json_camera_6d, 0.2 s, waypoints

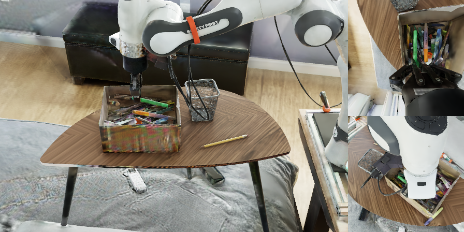R -116 -58 1438, -2 77 64, -3 63 -77, 12. Camera 960, 1 -77 -63
{"arm": {"position": [-0.116, -0.058, 1.438], "rotation": [0.999, 0.032, -0.011, -0.029, 0.635, -0.772], "gripper": 0.012}}

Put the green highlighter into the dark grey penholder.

{"arm": {"position": [-0.121, -0.087, 1.416], "rotation": [0.995, 0.084, 0.053, -0.011, 0.628, -0.778], "gripper": 0.000}}
